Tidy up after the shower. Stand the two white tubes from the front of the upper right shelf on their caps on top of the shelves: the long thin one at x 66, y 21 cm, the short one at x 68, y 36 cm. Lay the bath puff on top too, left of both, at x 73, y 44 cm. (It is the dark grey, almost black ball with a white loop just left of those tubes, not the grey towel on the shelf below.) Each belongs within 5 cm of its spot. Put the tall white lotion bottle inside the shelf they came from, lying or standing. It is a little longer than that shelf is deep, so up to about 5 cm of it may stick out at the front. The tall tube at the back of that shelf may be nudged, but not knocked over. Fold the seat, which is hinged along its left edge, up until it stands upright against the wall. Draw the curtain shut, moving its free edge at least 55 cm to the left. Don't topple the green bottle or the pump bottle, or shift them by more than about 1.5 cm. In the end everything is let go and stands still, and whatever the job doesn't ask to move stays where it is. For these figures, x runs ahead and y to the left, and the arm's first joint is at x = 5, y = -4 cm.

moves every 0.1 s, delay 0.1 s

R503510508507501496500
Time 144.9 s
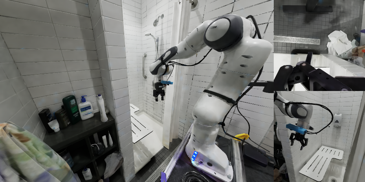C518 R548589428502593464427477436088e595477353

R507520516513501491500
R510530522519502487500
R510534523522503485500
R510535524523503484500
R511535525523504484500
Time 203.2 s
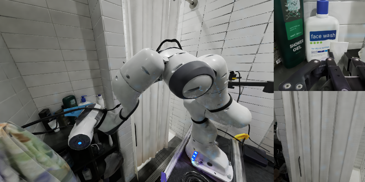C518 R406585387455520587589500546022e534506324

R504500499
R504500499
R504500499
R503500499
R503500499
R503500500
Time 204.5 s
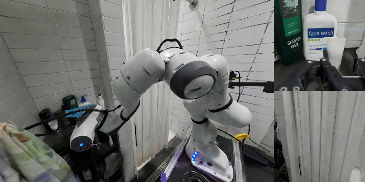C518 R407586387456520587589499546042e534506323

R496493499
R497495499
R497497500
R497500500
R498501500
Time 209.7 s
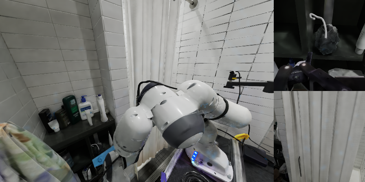C518 R428662366440536571576500565088e522535312

R496503505
R497502504
R498501502
hold
hold
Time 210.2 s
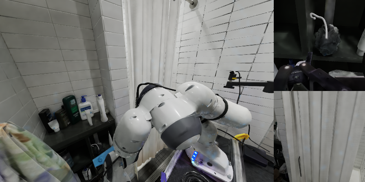C518 R427664367439534571575499566088e521537312

R500498499
R501498499
R501498499
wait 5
R492504510
R483510521
R480512524
R475517531
R473521531
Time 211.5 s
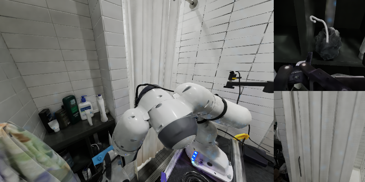C518 R424664371438533572576500565088e520539314

R478519523
R478519520
R480518517499498498500
R481516515499498498500
R482515514499498498500
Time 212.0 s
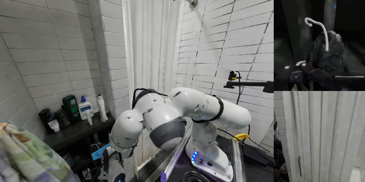C518 R418667379439532572576501564088e516545319

R484514513500498497500
R486514512500498497500
R487513510500498497500
R490512507500498497500
R490511507500498497500
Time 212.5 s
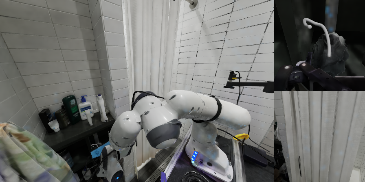C518 R415669383439532572576502564088e514549322

R490511507500498497500
R489511509500498496500
R491510508500498496500
R492510506500498496500
R494509504500498497500
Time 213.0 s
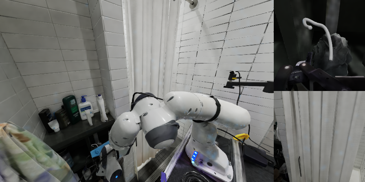C518 R413670385438532572576502565088e514551324

R495508502500498497500
R496508502500498497500
R496508502500498497460
R497506502500498497460
R497505502500499498460
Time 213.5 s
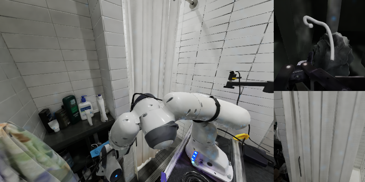C518 R412672385438533571576501565081e513552324

R498503501500500499460
R499501501499500499460
R501501500499500500460
R502501500499500500460
R502500500500501500460
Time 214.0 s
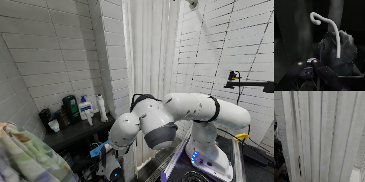C518 R411673386438534571575500566061e513553325

hold
hold
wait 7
R506493493
R510486487
R520485476
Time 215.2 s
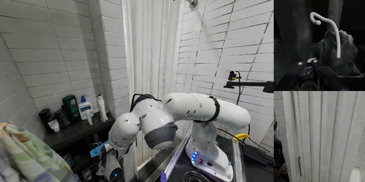C518 R411673386438534571575500566061e513553324

R529484467
R532484465
R534479463
R534473465
R531470469
